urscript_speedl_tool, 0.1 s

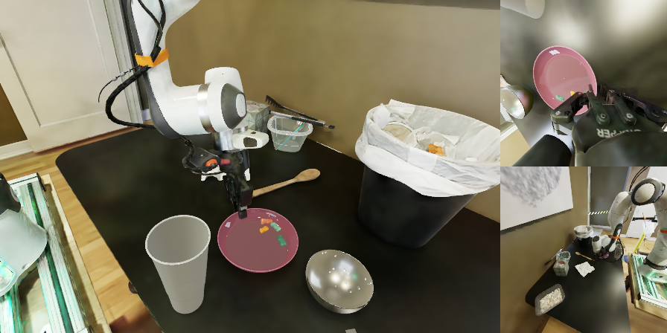R -3 475 497, 16 94 -31, -42 35 84, 25. Camera 497, 3 56 83, 100 -5 0

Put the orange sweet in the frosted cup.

speedl(in_tool([-0.049, -0.054, -0.107, -0.41, 0.01, -0.01]), a=5)
rq_move(184)
